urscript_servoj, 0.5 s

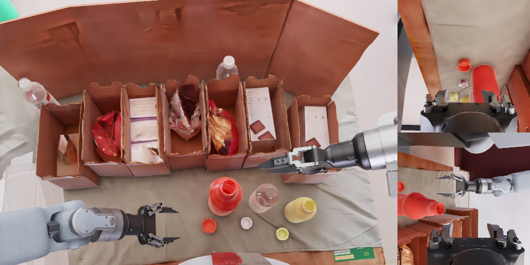R joints -107 -42 32 117 -41 25 41, 289 -91 419, -8 86 -50, -4 50 87, 63. L joints 12 -18 83 -112 153 4 -12, 190 110 158, 6 -71 -71, 100 9 0, 63. Camera 119 50 1172, 31 1 -95, 2 -100 0
servoj([-1.8611, -0.7321, 0.5536, 2.0362, -0.7207, 0.4336, 0.7190]) # right
rq_move(99) # right
servoj([0.2044, -0.3204, 1.4524, -1.9498, 2.6771, 0.0648, -0.2015]) # left
rq_move(98) # left

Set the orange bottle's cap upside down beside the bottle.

halt
